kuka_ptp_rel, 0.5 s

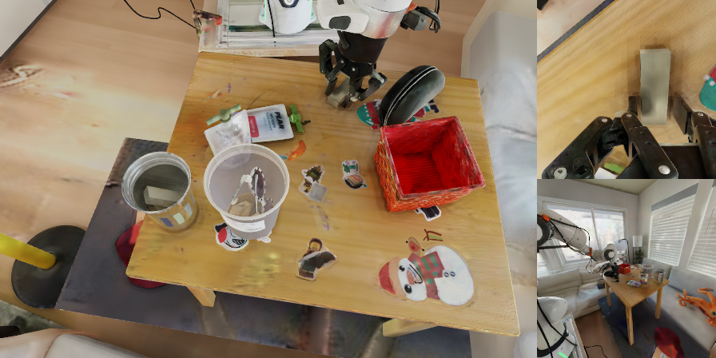R joints 48 -1 -36 -127 -11 126 63, 520 78 14, 2 -12 -99, 69 72 -7, 42. Camera 989 -67 557, -46 0 -89, 1 100 -1

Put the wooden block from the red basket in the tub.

PTP_REL {A1 -1.03, A2 1.56, A3 -0.34, A4 2.20, A5 4.78, A6 -2.31, A7 -4.39}
GRIP(42.2)
